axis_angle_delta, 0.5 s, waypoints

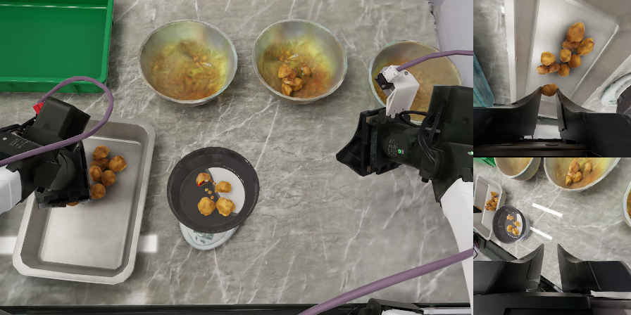R 293 -260 161, 54 48 -69, 38 -87 -31, 29. L 238 212 66, 25 5 -97, 18 -98 -1, 30. Camera 3 -10 848, 37 -8 -93, -2 -100 8

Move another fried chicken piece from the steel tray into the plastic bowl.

right position: 0.0 0.0 0.0; rotation: 0.31 0.94 -0.12 0.4; gripper: 3.0
left position: -0.1 -3.1 3.1; rotation: -0.79 0.60 0.13 0.3; gripper: 2.9
